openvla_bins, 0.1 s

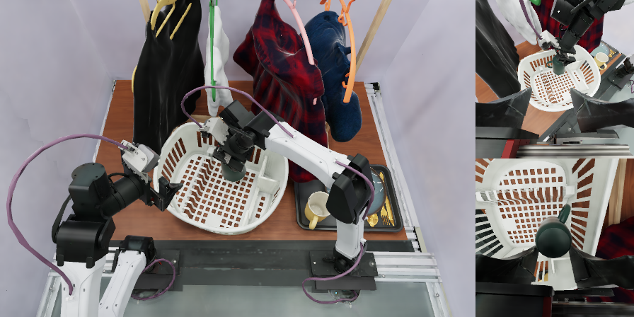R -6 -1 913, -40 25 88, 36 -85 40, 67. L -177 38 714, 61 -49 63, 77 56 -31, 86. Camera 965, 1 -48 -88

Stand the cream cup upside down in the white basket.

128 130 133 127 129 127 80 128 128 128 128 127 128 255
